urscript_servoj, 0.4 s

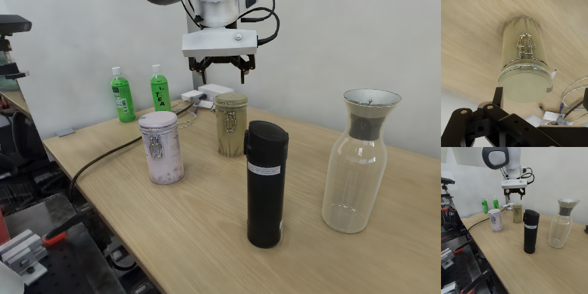R joints 11 2 -4 -137 43 155 -73, 568 90 228, 33 31 -89, -67 74 1, 88. Camera 130 -403 392, 57 68 -46, 75 -66 -6
servoj([0.1911, 0.0312, -0.0720, -2.3917, 0.7424, 2.7130, -1.2781])
rq_move(0)

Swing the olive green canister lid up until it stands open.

servoj([0.1828, 0.0974, -0.0695, -2.3366, 0.9033, 2.7211, -1.4772])
